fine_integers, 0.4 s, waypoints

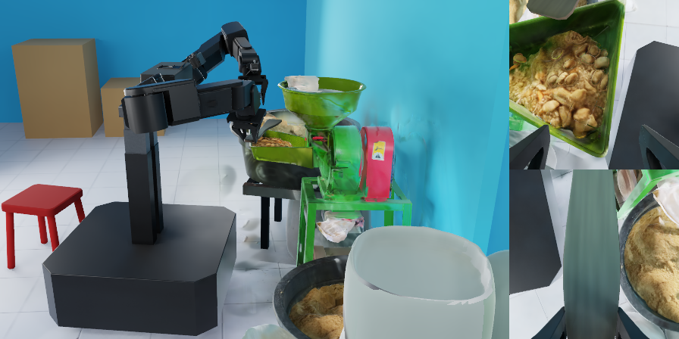R 307 -255 725, 8 38 -92, 98 -21 -1, 31. L 277 115 751, 18 -61 -77, -96 -28 -1, 64. Camera 488 -1762 1181, -10 93 -34, 99 11 0
30735,-25477,72460,-22234,-17842,-4441,3141,27686,11483,75099,21055,-15814,7585,6380

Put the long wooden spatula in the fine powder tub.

31566,-28904,70971,-23838,-15959,-4879,0,27573,16922,74684,21913,-14845,7984,6508
